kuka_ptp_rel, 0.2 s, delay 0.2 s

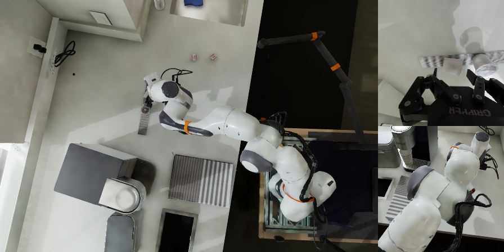R joints -48 54 22 -70 -13 145 -15, 730 -449 48, 40 -11 -91, 26 97 0, 77. Camera 508 -186 1429, 0 -8 -100, -100 -4 0

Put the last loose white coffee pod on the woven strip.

PTP_REL {A1 -1.93, A2 -7.89, A3 0.19, A4 -10.10, A5 1.69, A6 -0.40, A7 0.32}
GRIP(76.2)
